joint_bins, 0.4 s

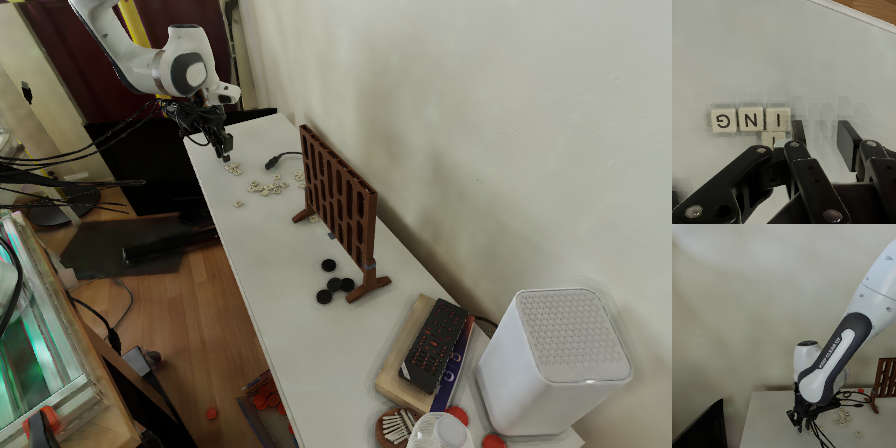R joints 24 55 2 -101 -4 156 29, 562 279 27, 0 1 -100, -1 100 1, 31. Camera 182 -580 568, 50 52 -69, 69 -72 -3

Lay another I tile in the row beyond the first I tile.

124 133 127 134 126 128 126 90
